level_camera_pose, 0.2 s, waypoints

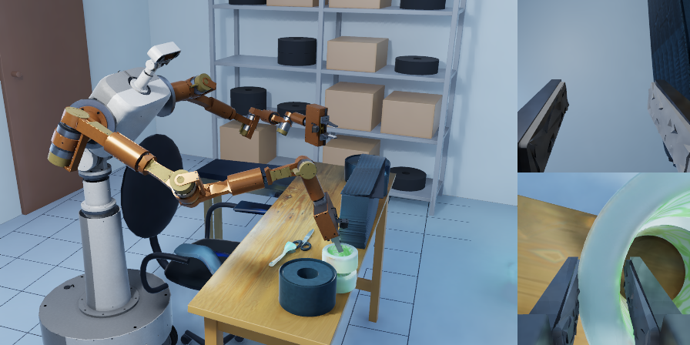R 242 774 1477, 41 91 -5, -10 -1 -99, 17. L 292 584 2064, 56 2 -83, -1 100 1, 36. Camera 875, 0 34 94, 100 0 0
R561694619541591495490499401017 L573646766556502417499600501036

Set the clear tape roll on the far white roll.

R561694619541591495490499401000
